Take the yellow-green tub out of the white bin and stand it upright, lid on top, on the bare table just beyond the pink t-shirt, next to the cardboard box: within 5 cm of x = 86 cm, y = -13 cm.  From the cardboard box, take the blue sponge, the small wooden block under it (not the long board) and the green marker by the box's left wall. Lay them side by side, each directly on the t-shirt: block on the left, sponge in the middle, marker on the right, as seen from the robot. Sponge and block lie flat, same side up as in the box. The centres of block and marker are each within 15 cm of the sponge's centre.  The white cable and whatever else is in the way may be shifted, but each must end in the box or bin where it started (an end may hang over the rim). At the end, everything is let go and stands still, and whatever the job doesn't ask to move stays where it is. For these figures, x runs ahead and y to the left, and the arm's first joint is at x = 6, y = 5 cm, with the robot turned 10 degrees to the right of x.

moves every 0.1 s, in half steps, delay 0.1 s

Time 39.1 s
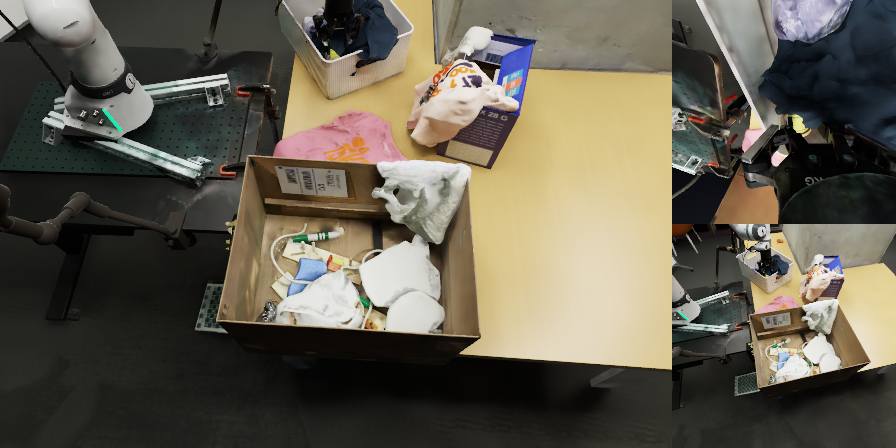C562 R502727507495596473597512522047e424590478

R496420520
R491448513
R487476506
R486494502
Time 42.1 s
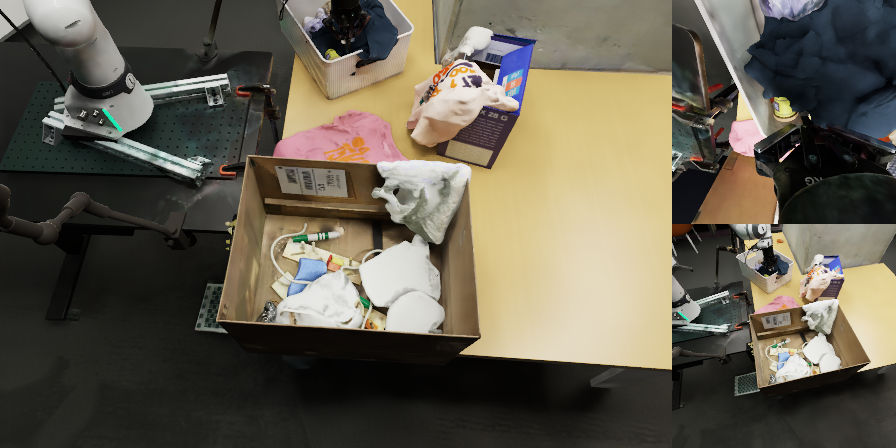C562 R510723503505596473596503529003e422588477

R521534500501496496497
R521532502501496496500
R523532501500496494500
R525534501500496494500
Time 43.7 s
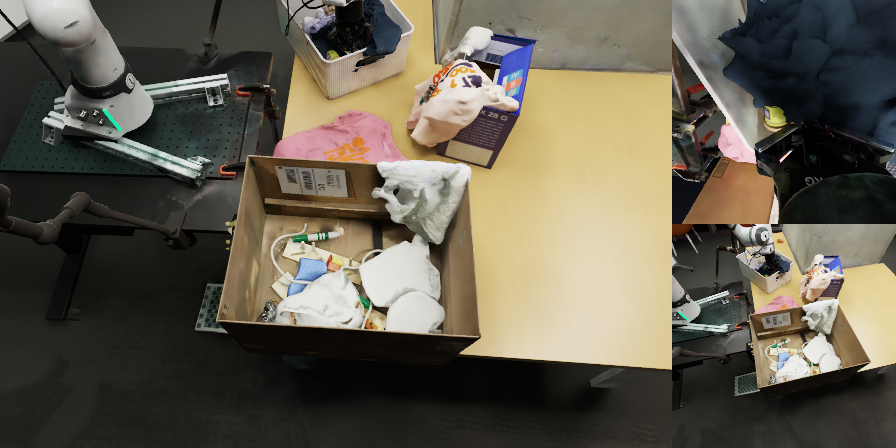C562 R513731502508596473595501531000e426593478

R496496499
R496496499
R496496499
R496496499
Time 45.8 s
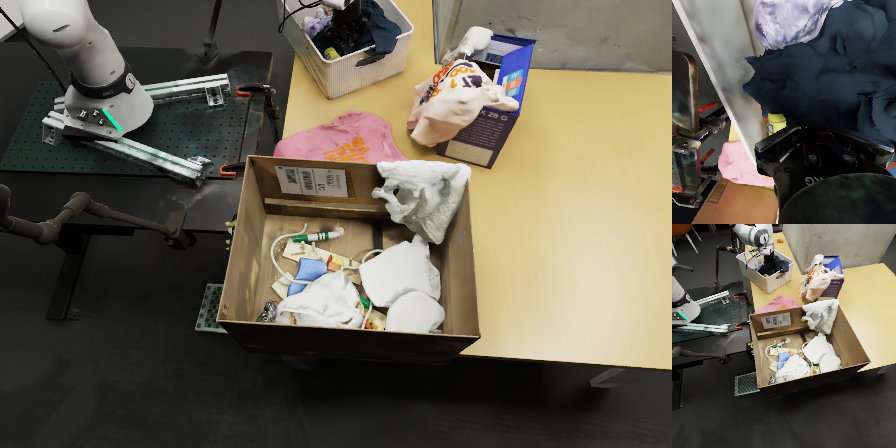C562 R510731509503599490596500529000e428592472

R488494502505496503500
R488494502505496503500
R492494500
R494496500
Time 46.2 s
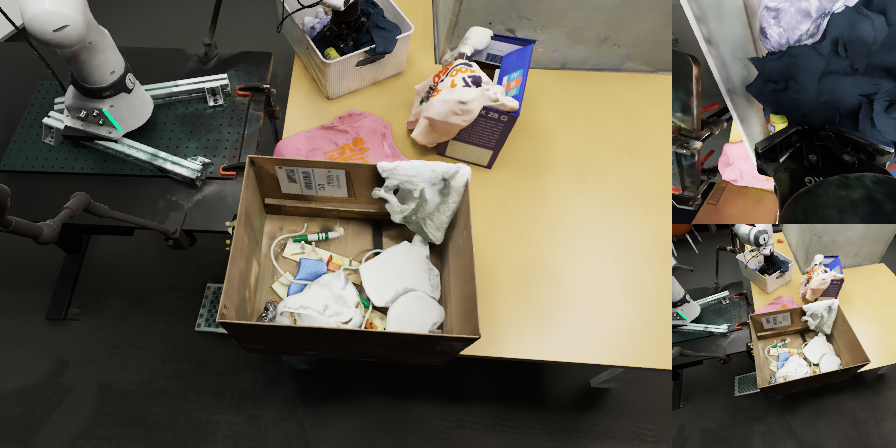C562 R509731510502600492595501530000e427591471

hold
hold
hold
hold
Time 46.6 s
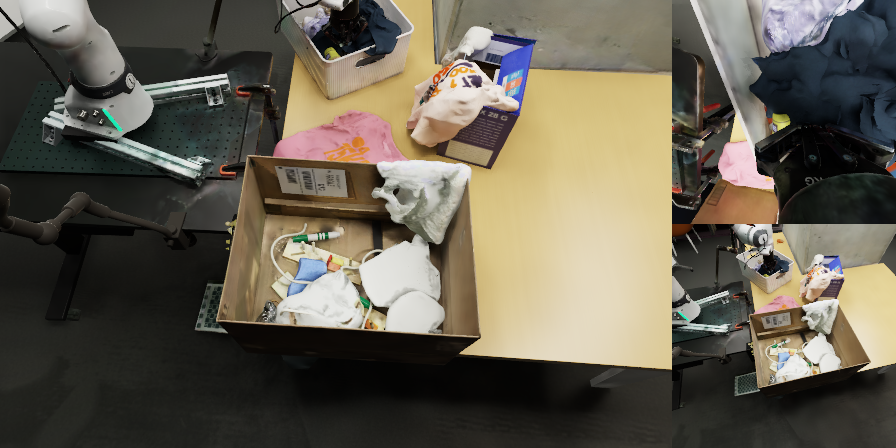C562 R508730510501600493595501531000e427590471

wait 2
R504502507
R506500513504502501500
R509500524507502502500
R512500532509500502500
R517502535509500502500
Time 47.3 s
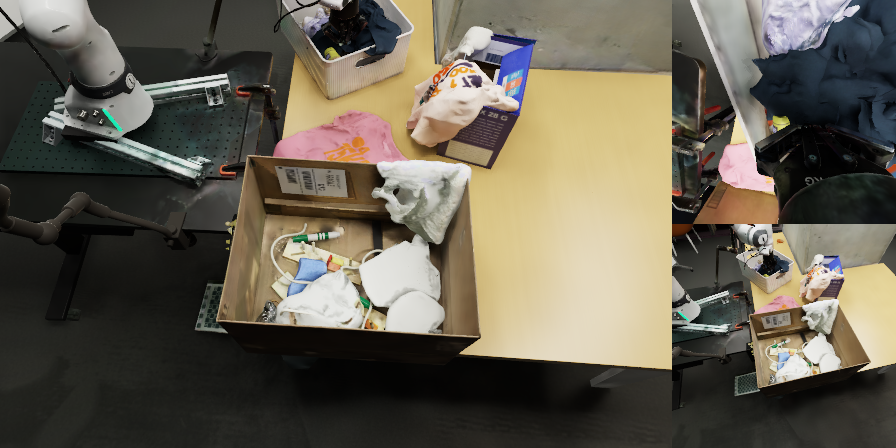C562 R508730511501600495595501531000e427590471

R518504532509500502500
R517508530507500504500
R517512522
R517514522505500503500
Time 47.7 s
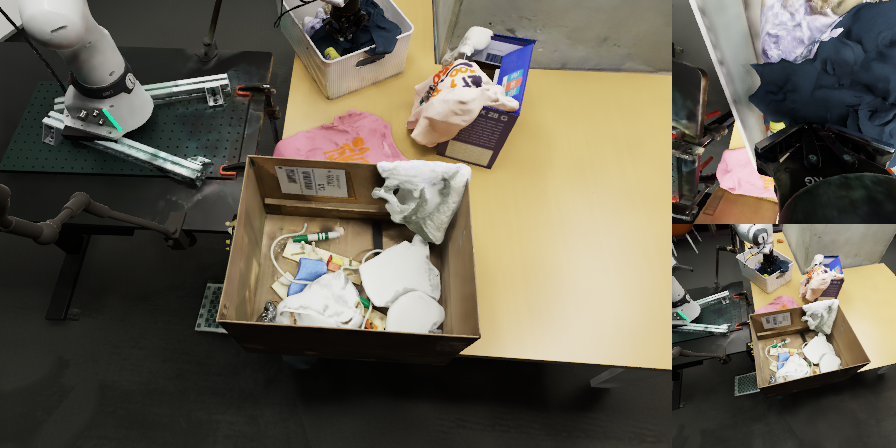C562 R508729515501600499595500531000e427590470

R515516523
R514514527506500505500
R514514527506500505500
R513514521
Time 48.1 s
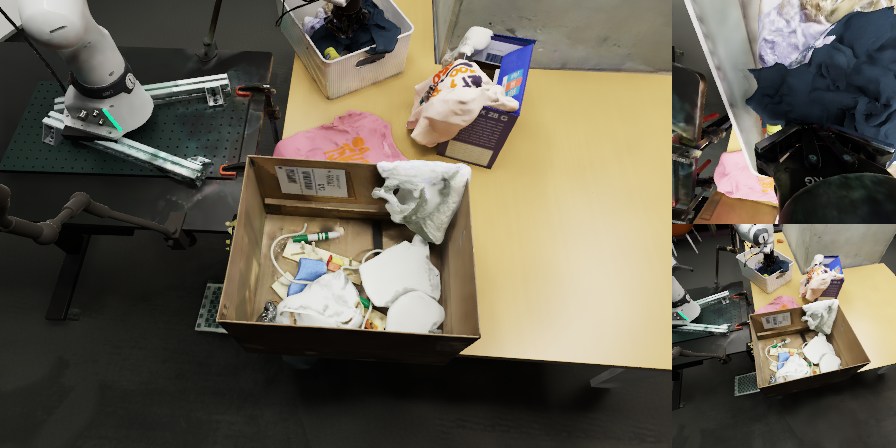C562 R509728517500600501595499531000e428591470

R510516514
R509514510
R509514508
R508512506
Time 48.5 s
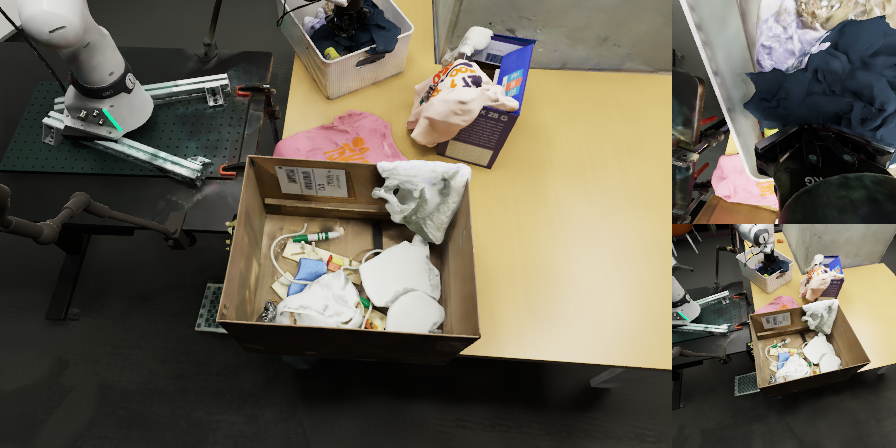C562 R510729519500600503595499531000e429592470

R505508503
R504504501
hold
hold
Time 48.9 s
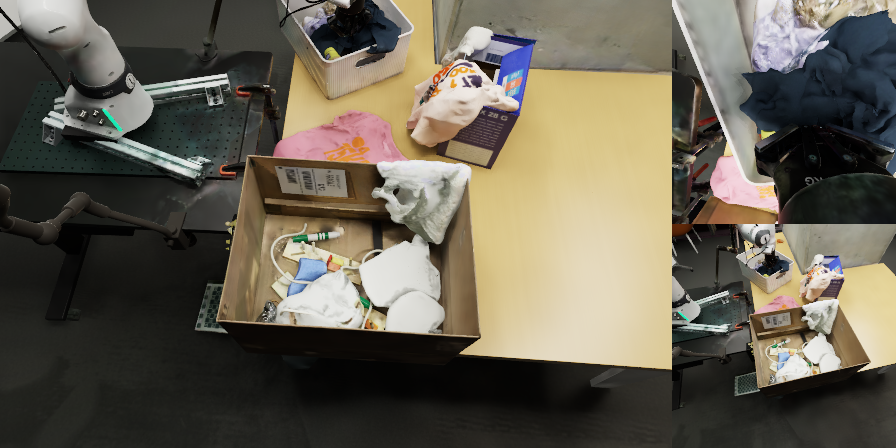C562 R511731519498600503595501531000e430594470

R498496501
R496498499
R498498499
R498498499
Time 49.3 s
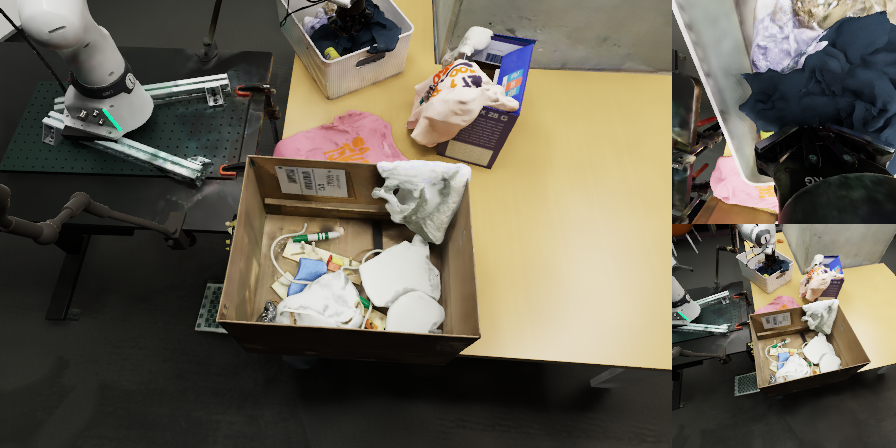C562 R511730520498600503595501531000e430594470

R498498499
R498498499
R498498499
R498470499
R498444501
R500416500
R500398500
R498420499
R495450497
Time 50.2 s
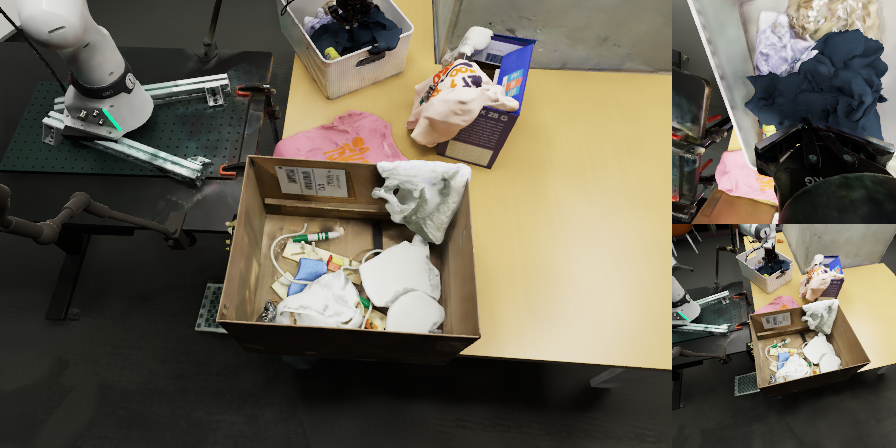C562 R512721521498600503595501531000e427590469

R492480494
R491498492
R491502492
R494500493
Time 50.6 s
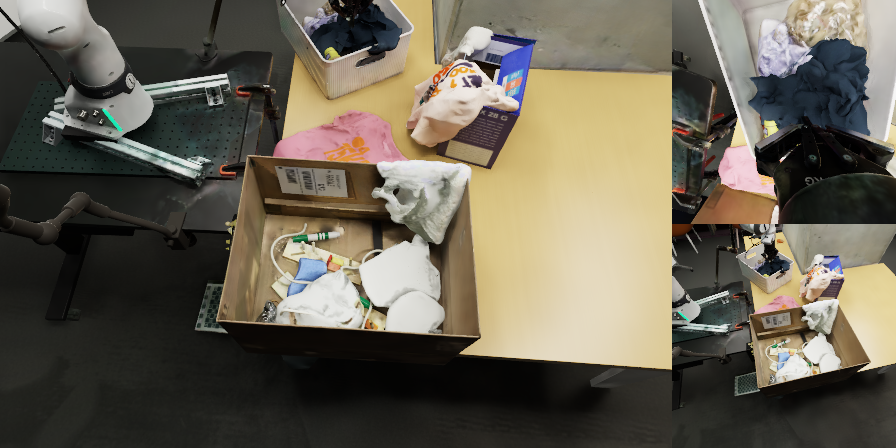C562 R512717521498600503595501531000e425588469

R494498495
R497496497
R498496499
R500494500
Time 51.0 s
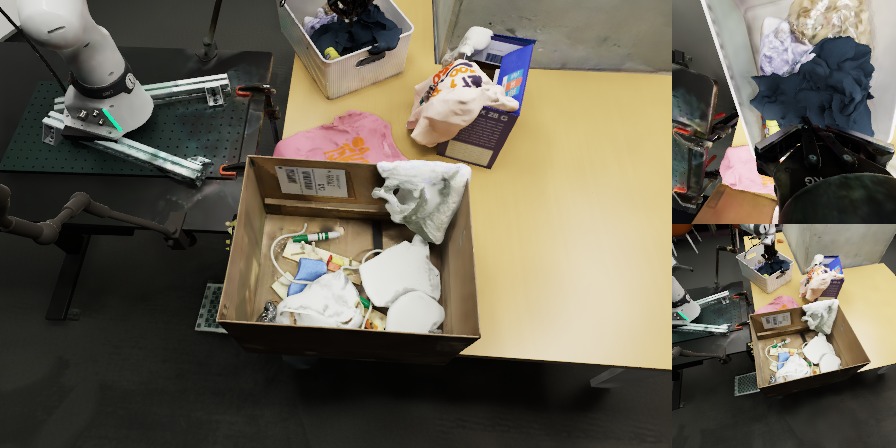C562 R511717520498600502595501531000e425588469

R500496500
hold
hold
hold
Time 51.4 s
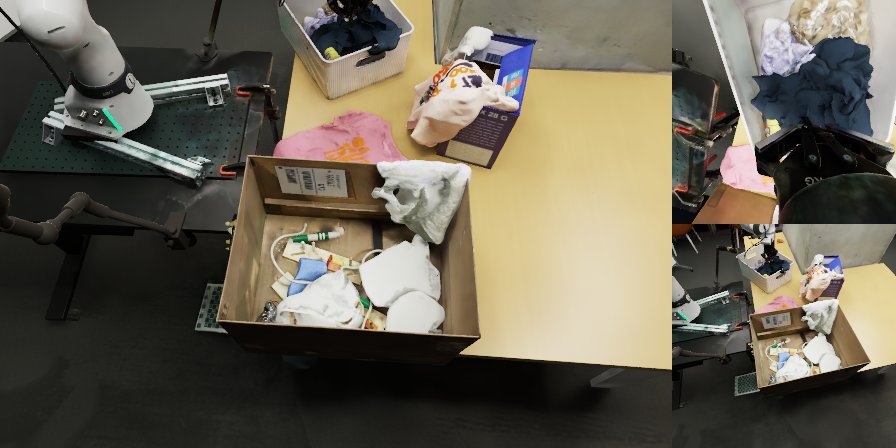C562 R511716520498600502595501531000e425587469

hold
hold
hold
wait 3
R496502495495500504540
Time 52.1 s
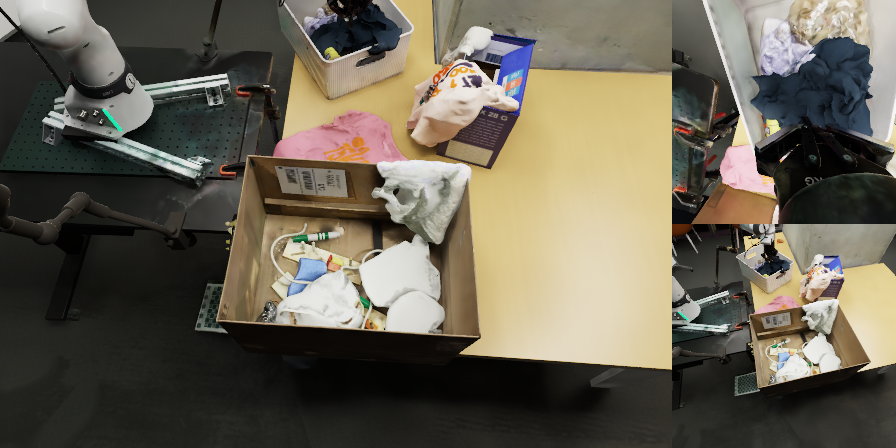C562 R511716520498600503595501531000e425587469

R490502488488498510540
R481500479478496517540
R477498471469496522540
R489498478474496516533
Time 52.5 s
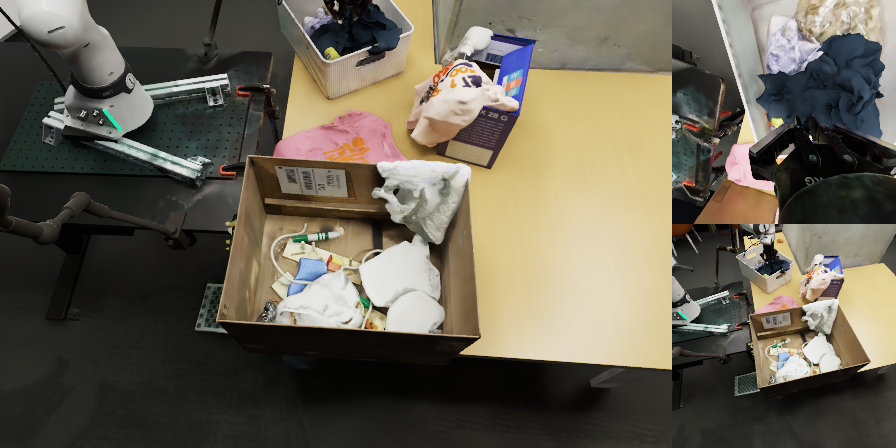C562 R508716518493600499595507531025e425587469

R498502478473496514524
R501506475472498512515
R502510472470498513506
R508510479476500509500
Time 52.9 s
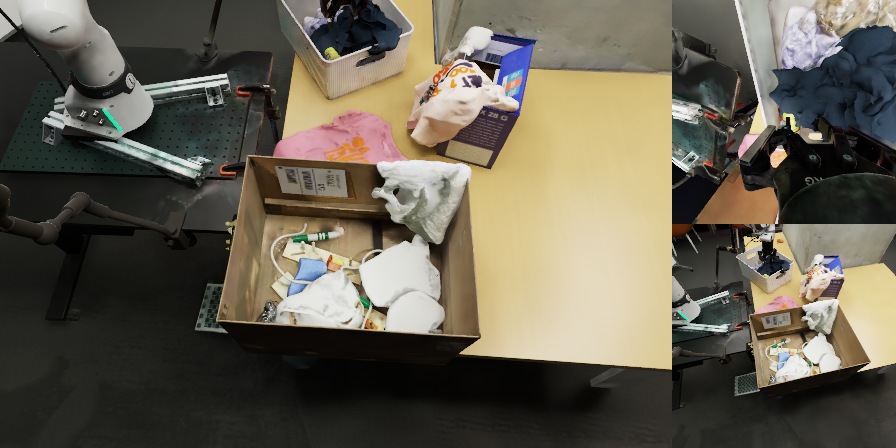C562 R504715515485598490593518533054e425588471

R509508481477500507500
R508508479475500507500
R506506477474500510500
R506504477474500510500
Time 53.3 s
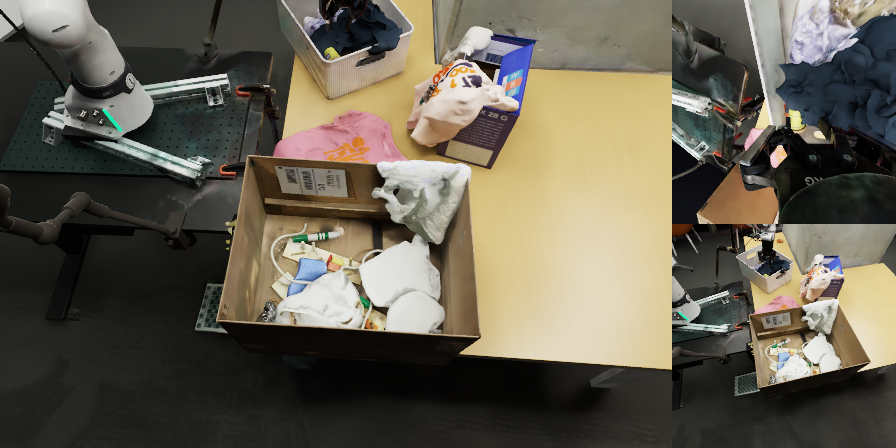C562 R502715513479596483591526533054e426590472

R509504481477500507500
R514506485480502502500
R517506487483502499500
R517504489485502498500
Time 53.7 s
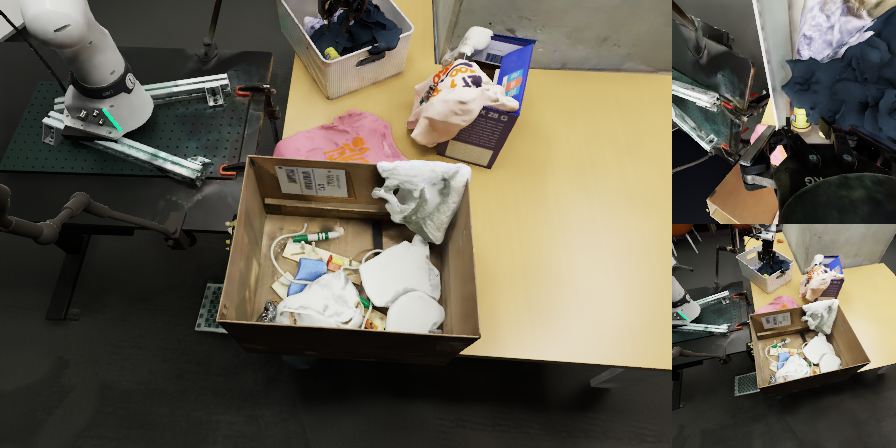C562 R501716512475594477589532533054e427592474

R517504489487502498500
R517502489487502498500
R515504493491502497500
R512504498493502498500
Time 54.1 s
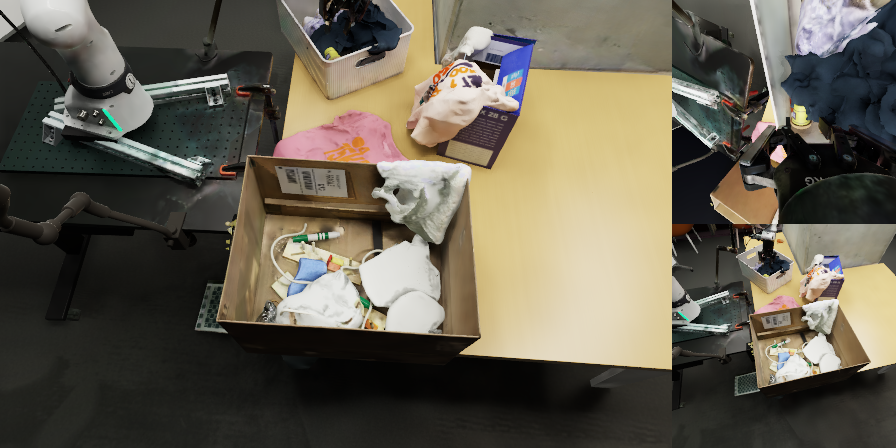C562 R502716511475593474589533531054e428594475

R506502500
hold
hold
hold
